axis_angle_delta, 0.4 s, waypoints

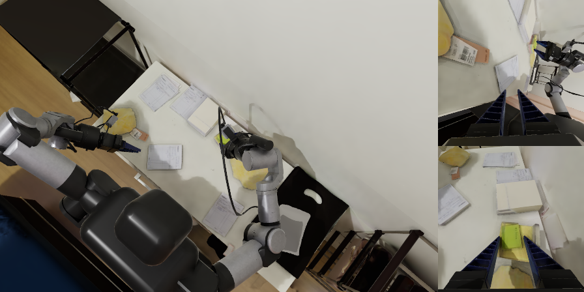R 456 60 45, 7 67 -74, 99 -10 0, 54. L 194 293 72, 48 -70 -53, 30 -44 85, 28. Camera 166 -156 1332, 19 16 -97, 64 -77 0

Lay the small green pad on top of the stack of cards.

right position: -0.1 0.1 0.1; gripper: 2.8
left position: 0.0 0.0 0.0; rotation: -0.29 0.90 0.31 0.1; gripper: 2.9
